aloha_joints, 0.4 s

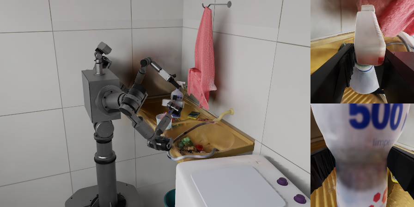R joints 136 -100 -93 -79 39 48 -23, 491 78 123, 54 79 -28, 82 -58 -5, 72. L joints 27 96 -85 -102 -26 98 -30, 525 114 229, 54 -61 -58, -54 -78 33, 27. Camera -333 -1597 795, 35 87 -34, 93 -37 0
[0.469, 1.676, -1.480, -1.775, -0.458, 1.708, -0.526, 0.37, 2.365, -1.754, -1.615, -1.384, 0.673, 0.839, -0.400, 1.00]

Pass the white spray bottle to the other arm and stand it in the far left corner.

[0.481, 1.628, -1.427, -1.819, -0.385, 1.766, -0.587, 0.00, 2.251, -1.666, -1.601, -1.734, 0.561, 1.068, -0.188, 1.00]
